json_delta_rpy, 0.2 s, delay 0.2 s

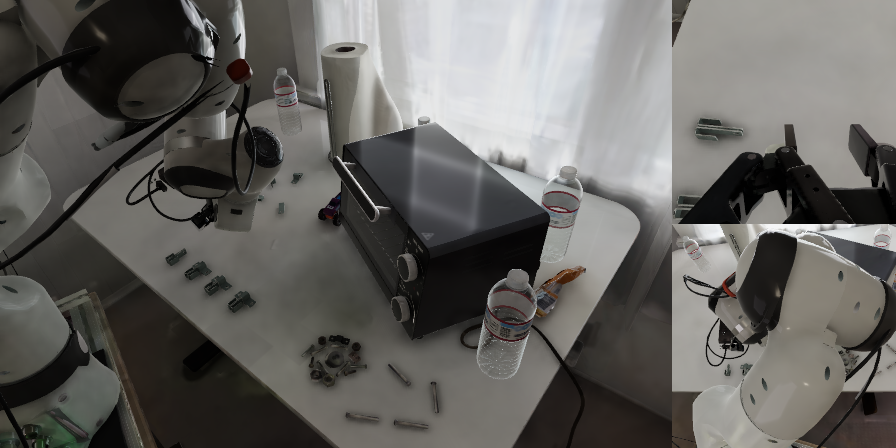R 314 297 66, -22 67 -71, 92 38 7, 46. Camera 190 -541 647, 35 70 -62, 86 -51 -9

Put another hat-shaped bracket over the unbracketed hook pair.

{"arm": {"position": {"x": 22.7, "y": 10.9, "z": 1.4}, "rotation": {"roll": -2.5, "pitch": -1.1, "yaw": 1.4}}}
